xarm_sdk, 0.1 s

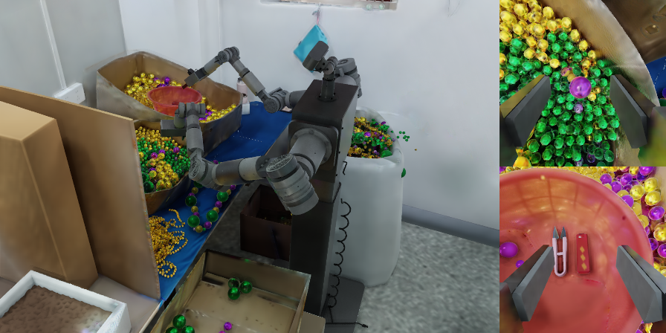R 812 -445 271, 75 -12 -65, -15 -99 0, 44. L 673 -78 191, 41 -47 -78, -82 -56 -9, 42. Camera -299 1453 1258, 31 -76 -56, -93 -38 0
right.set_servo_cartesian([811.9, -445.0, 271.1, -179.9, -49.4, -8.8])
right.set_gripper_position(464)
left.set_servo_cartesian([672.7, -78.2, 191.4, -173.1, -38.1, -60.2])
left.set_gripper_position(444)

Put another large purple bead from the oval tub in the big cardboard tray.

right.set_servo_cartesian([811.8, -445.1, 271.2, -179.9, -49.4, -8.9])
right.set_gripper_position(459)
left.set_servo_cartesian([681.8, -87.7, 183.9, -171.8, -39.3, -61.9])
left.set_gripper_position(432)
